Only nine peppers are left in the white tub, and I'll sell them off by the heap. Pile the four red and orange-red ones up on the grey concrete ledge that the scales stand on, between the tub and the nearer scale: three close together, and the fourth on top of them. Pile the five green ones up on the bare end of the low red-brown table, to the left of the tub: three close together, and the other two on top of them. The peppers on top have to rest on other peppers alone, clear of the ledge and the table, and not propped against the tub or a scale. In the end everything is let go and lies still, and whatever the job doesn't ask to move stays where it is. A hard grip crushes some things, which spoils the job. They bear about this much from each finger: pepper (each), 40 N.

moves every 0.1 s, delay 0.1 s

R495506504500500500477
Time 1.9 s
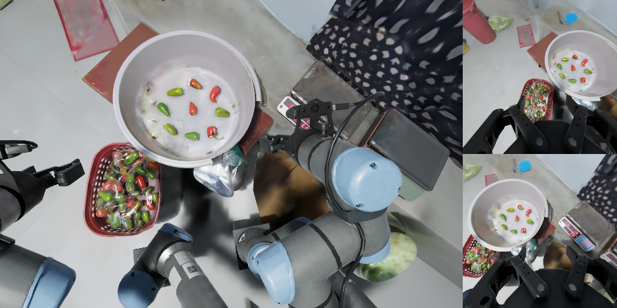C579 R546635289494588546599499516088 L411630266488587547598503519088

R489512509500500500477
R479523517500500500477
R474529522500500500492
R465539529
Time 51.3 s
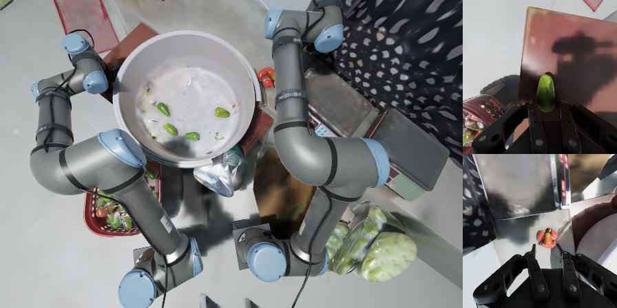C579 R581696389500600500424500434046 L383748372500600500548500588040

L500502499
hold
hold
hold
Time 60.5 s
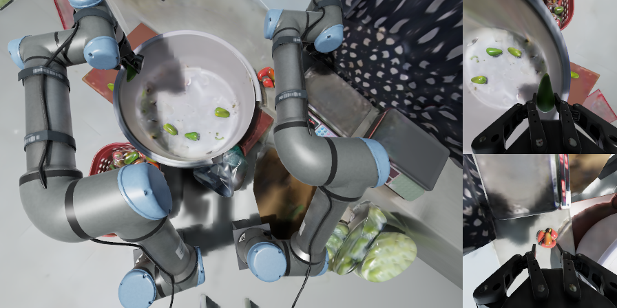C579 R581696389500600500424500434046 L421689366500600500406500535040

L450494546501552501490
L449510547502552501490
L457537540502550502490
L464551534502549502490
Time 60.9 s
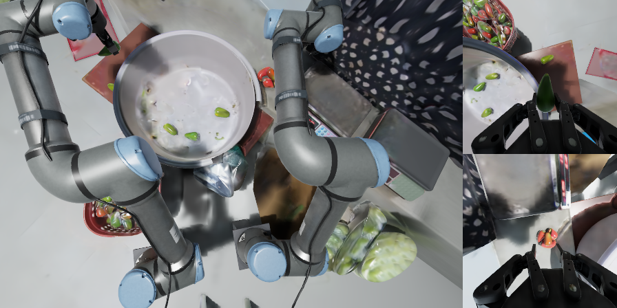C579 R581696389500600500424500434046 L403686383500600502448498585040

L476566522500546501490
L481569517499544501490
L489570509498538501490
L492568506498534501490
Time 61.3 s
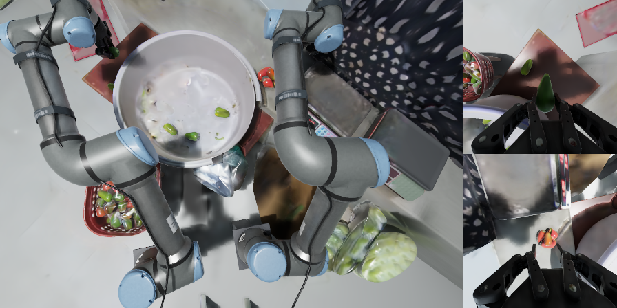C579 R581696389500600500424500434046 L395709392500600503504497600040

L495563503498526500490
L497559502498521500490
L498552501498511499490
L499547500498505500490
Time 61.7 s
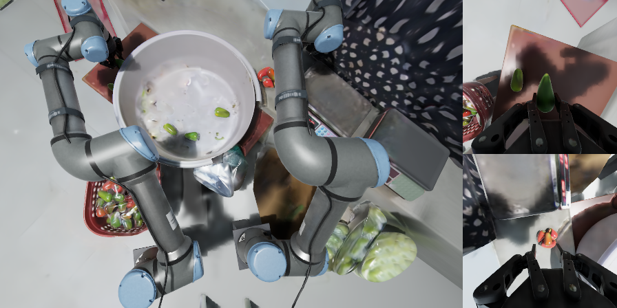C579 R581696389500600500424500434046 L393733393500600501538500593040

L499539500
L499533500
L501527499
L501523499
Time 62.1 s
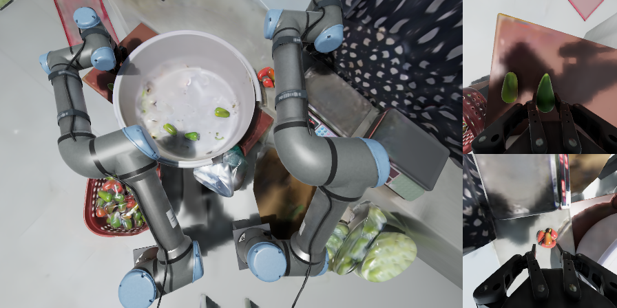C579 R581696389500600500424500434046 L393744394500600500538500592040

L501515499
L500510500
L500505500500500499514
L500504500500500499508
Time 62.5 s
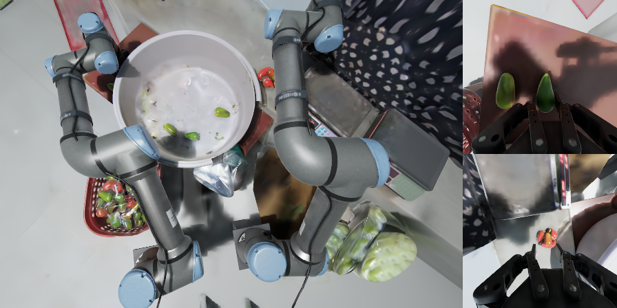C579 R581696389500600500424500434046 L393748393500600500538500592040

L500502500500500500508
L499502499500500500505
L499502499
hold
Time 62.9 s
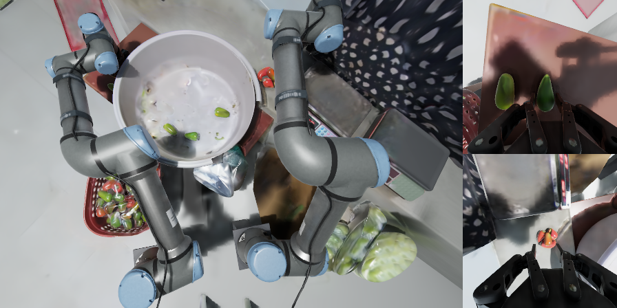C579 R581696389500600500424500434046 L393749393500600500538500592048

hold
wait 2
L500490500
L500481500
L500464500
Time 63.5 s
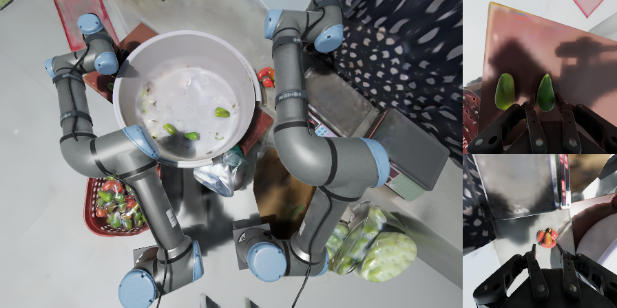C579 R581696389500600500424500434046 L393748393500600500538500592048

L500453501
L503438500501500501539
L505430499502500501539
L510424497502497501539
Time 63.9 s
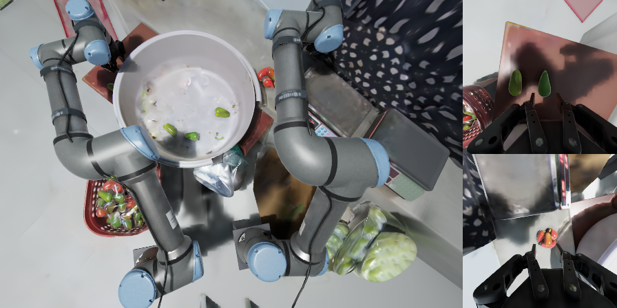C579 R581696389500600500424500434046 L393731393500600500538500592055

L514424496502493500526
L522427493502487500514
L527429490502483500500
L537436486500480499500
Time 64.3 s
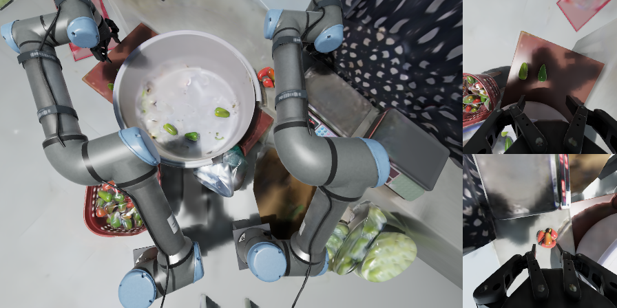C579 R581696389500600500424500434046 L399703391499600502528498596087

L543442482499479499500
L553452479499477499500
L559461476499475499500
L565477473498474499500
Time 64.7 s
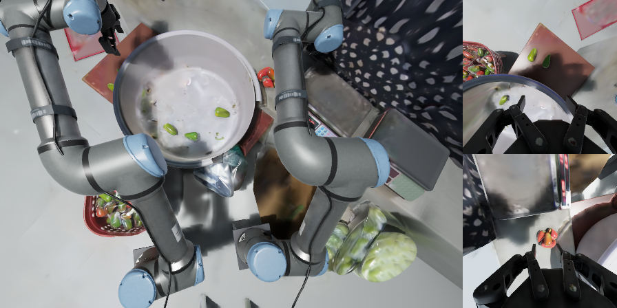C579 R581696389500600500424500434046 L415684384500600501500499600087

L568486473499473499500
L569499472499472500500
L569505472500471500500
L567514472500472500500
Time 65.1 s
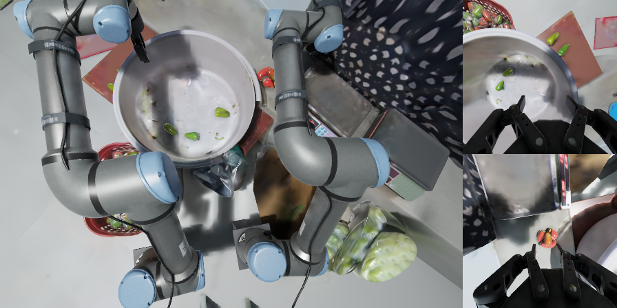C579 R581696389500600500424500434046 L440680374500600500465500594087

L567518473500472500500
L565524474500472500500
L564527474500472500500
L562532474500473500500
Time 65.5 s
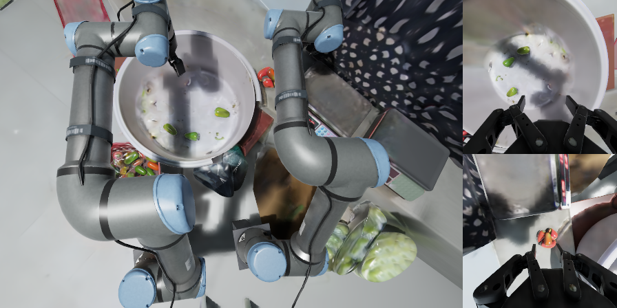C579 R581696389500600500424500434046 L464687364500600500434500575087

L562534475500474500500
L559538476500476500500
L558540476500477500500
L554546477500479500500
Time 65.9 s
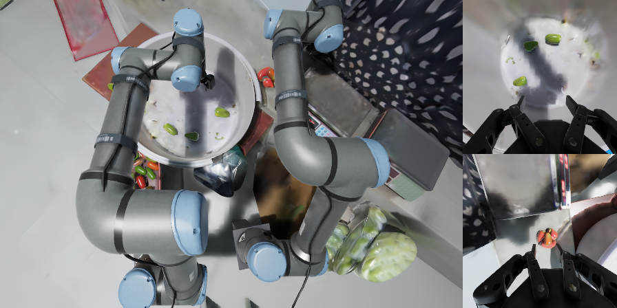C579 R581696389500600500424500434046 L486701355500600500413500550087

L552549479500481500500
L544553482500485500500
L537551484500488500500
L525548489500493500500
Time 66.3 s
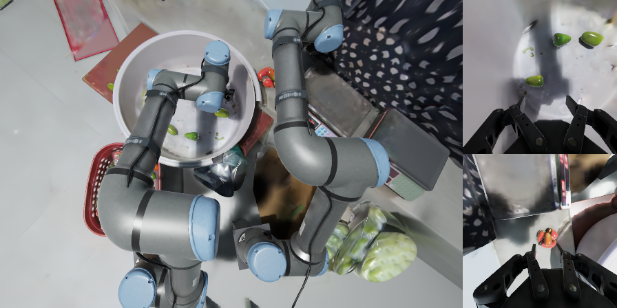C579 R581696389500600500424500434046 L504718348500600500404500529087

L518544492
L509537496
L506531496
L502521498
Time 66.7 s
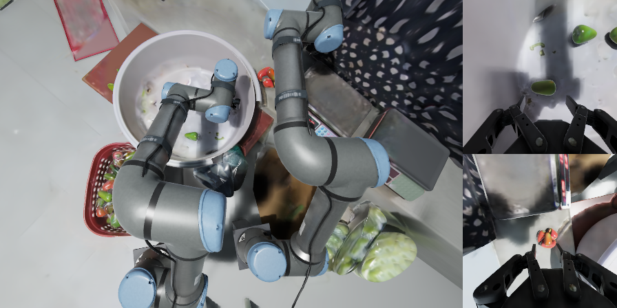C579 R581696389500600500424500434046 L510733345500600501403500524087

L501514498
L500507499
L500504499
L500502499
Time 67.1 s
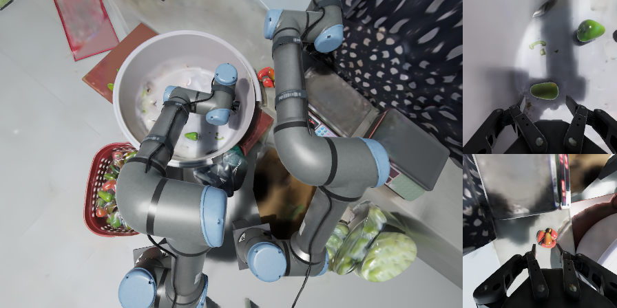C579 R581696389500600500424500434046 L510737345500600501403500524087

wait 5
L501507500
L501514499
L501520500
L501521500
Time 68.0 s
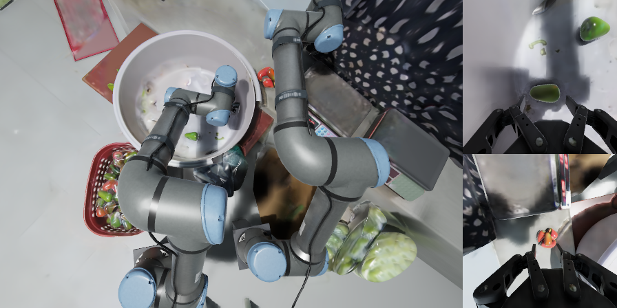C579 R581696389500600500424500434046 L510741345500600500403500524087

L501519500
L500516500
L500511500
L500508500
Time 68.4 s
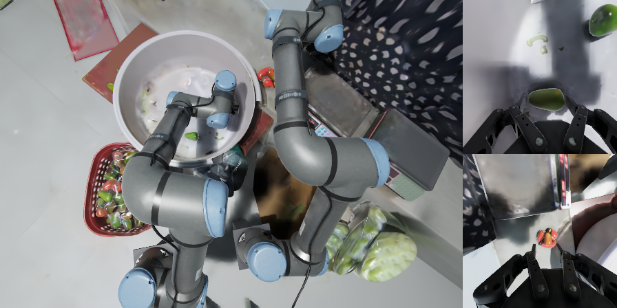C579 R581696389500600500424500434046 L510748345500600500403500524087

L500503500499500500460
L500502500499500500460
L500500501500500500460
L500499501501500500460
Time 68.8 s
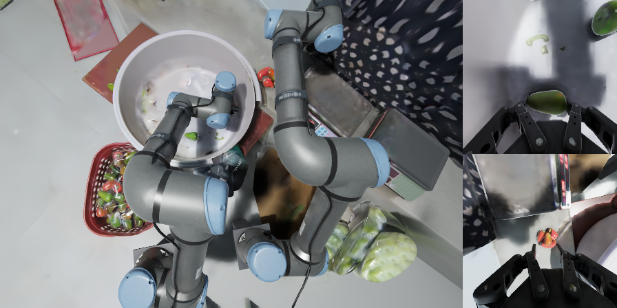C579 R581696389500600500424500434046 L510749345500600499403500524074

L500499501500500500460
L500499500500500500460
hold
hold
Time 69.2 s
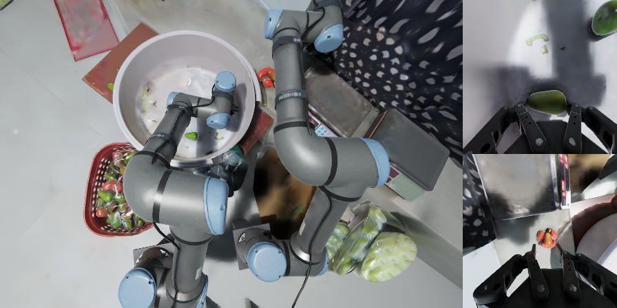C579 R581696389500600500424500434046 L510749345500600499403500524074

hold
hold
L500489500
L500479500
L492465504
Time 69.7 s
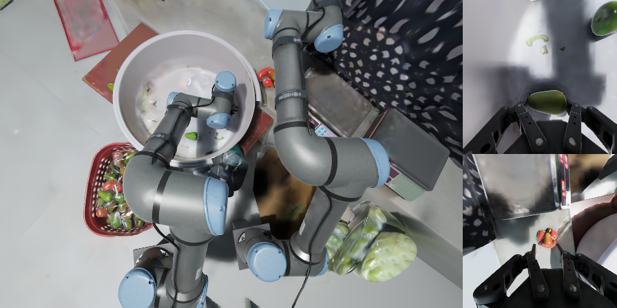C579 R581696389500600500424500434046 L510747344500600499403500524074

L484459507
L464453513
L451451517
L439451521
